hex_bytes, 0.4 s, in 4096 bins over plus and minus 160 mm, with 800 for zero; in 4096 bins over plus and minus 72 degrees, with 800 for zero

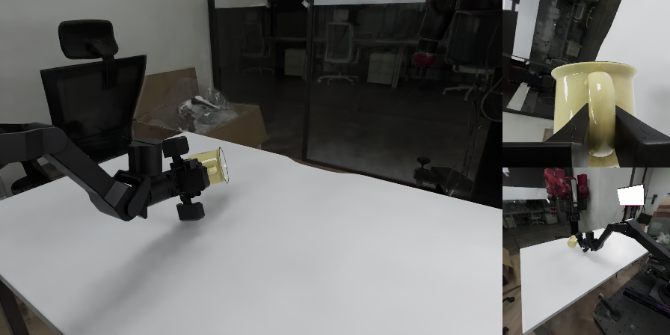R -121 352 748, 52 16 84, 20 94 -29, 9. Camera 451, -1 42 91, 100 2 0

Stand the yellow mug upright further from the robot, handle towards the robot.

8207F18077FE8077D0FFF
